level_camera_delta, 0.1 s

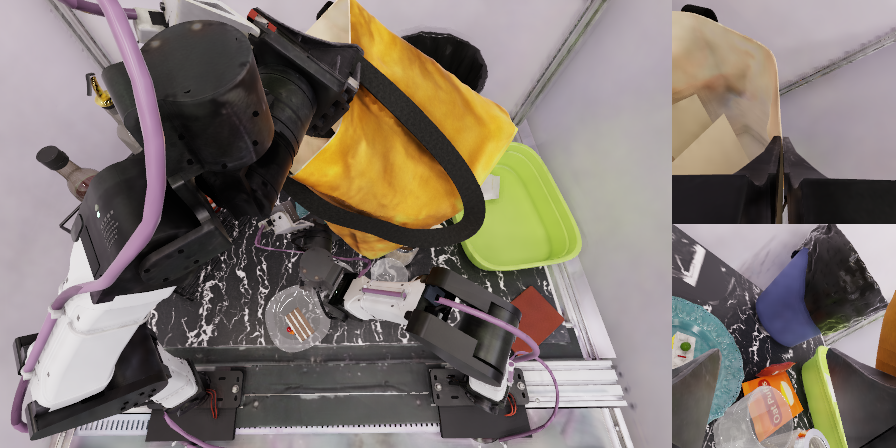R -17 589 335, 4 -6 100, 69 -72 -7, 85. L 7 208 290, 29 -1 96, 52 -84 -16, 3. Camera 780, -2 90 43, 100 2 0

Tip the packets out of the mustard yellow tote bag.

R485506490500500507501 L493490501502500496497
